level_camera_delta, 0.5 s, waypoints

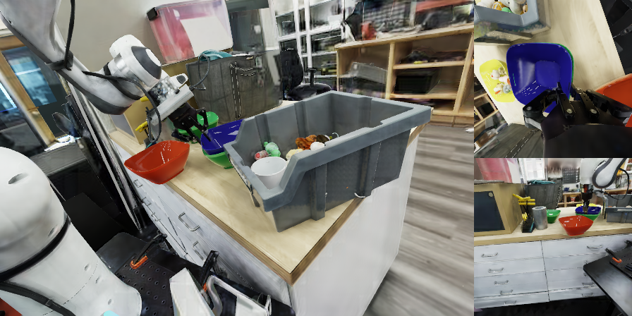R -169 258 660, 37 92 8, -91 38 -18, 25. Camera 357, -11 46 88, 97 22 0

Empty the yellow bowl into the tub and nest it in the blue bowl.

R487477496499500500507
